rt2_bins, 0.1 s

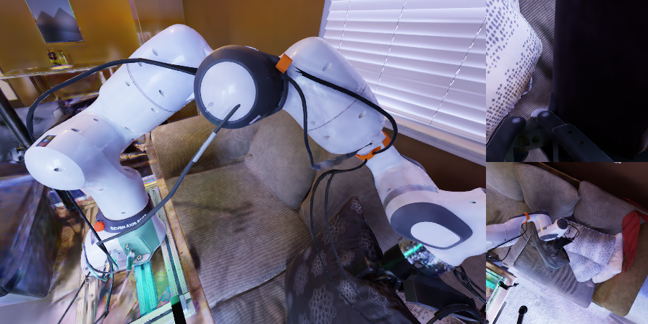R 489 -410 300, -26 19 -95, -78 54 32, 72. Camera 91 -479 878, 39 72 -58, 88 -47 0

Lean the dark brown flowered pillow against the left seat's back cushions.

0 128 128 128 128 128 128 162
